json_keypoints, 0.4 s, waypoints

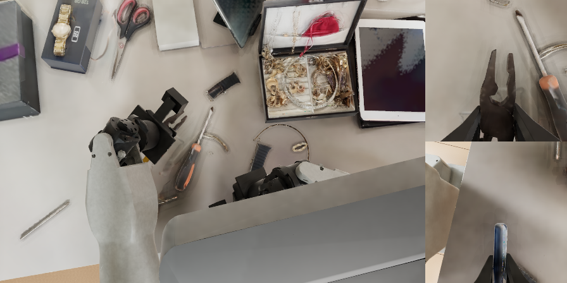R 199 -6 59, -5 41 -91, 99 16 2, 12. L 390 112 58, 21 -35 -91, -84 -54 1, 31. Camera 161 60 992, 19 -5 -98, -23 -97 0
{"right": {"points": [205.5, -55.4, 168.8, 183.7, -8.9, 59.2, 215.1, -3.8, 59.7]}, "left": {"points": [364.7, 153.6, 167.5, 368.9, 97.9, 58.3, 411.5, 125.1, 57.8]}}

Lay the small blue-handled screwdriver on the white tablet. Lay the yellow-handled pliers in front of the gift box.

{"right": {"points": [206.7, -56.9, 168.2, 189.5, -9.5, 58.8, 209.2, -6.2, 59.0]}, "left": {"points": [367.3, 152.2, 174.2, 385.6, 103.4, 65.7, 402.5, 114.1, 65.6]}}
